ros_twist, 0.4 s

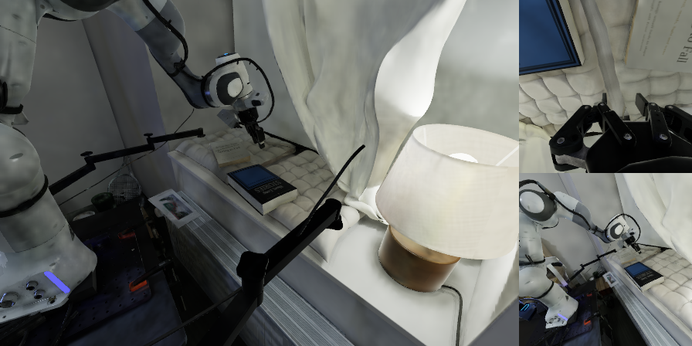R 677 175 148, 34 -3 -94, 12 99 1, 51. Camera 205 -550 537, 47 71 -52, 84 -55 0

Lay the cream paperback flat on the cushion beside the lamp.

twist: {linear: {x: 0.008, y: 0.114, z: -0.003}, angular: {x: 0.01, y: 0.18, z: -0.13}}
gripper: {position: 0.051}
